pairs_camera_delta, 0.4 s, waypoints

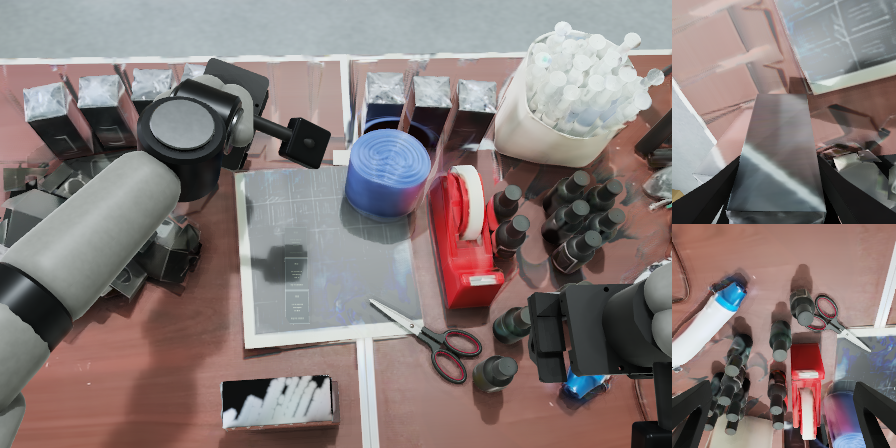R 217 106 531, -4 35 94, -100 2 -5, 89. L -123 -107 712, -11 5 99, -33 94 -8, 43. Camera 745, 4 -36 -93

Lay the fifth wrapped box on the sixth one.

L: position x=+0 y=+77 z=-73 rotation rx=-6.8 ry=+21.5 rz=-10.7 grip=-43
